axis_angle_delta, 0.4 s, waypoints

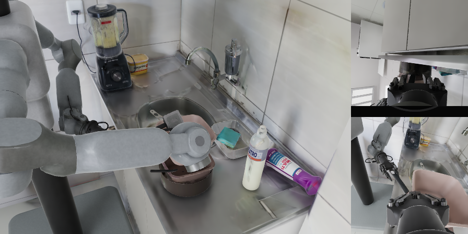R 378 -319 190, 9 77 -63, 98 5 20, 4. L 301 -148 46, 60 -79 -10, 79 61 -9, 47. Camera 112 -1018 838, 32 74 -59, 92 -40 0

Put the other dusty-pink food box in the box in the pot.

right position: -0.2 -0.7 0.0; rotation: -0.94 -0.34 0.03 0.4; gripper: 0.0
left position: 0.0 0.0 0.0; gripper: 4.8
